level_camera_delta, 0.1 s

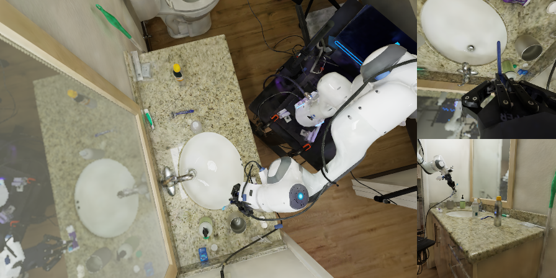R 103 881 -169, -44 88 -20, 42 0 -91, 12. Camera 1128, 0 100 10, 100 0 0

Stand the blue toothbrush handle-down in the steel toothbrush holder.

R501502405494487509488
